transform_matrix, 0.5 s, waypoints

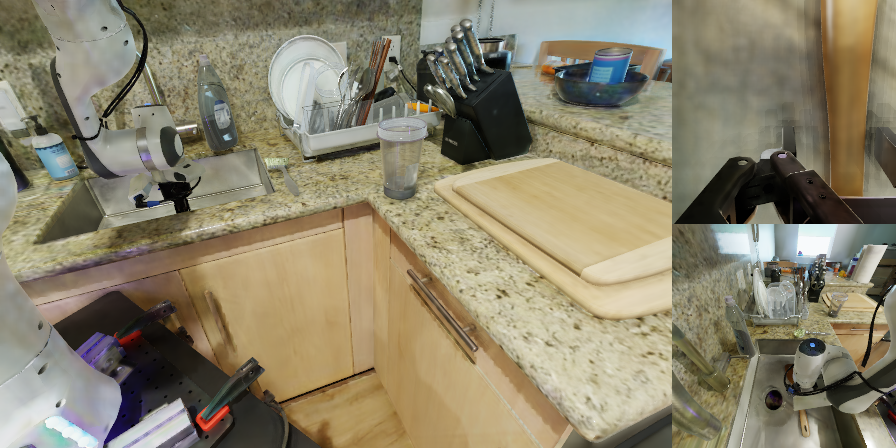R 426 384 17, -3 0 -100, 48 87 -2, 56. Camera 44 -436 522, 66 51 -55, 57 -82 -7
matrix: -0.875 0.484 -0.029 0.426 0.484 0.875 -0.003 0.384 0.024 -0.016 -1.000 0.017; gripper: 0.056

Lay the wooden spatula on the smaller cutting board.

matrix: -0.877 0.481 -0.003 0.433 0.481 0.877 -0.001 0.386 0.003 -0.002 -1.000 0.012; gripper: 0.016
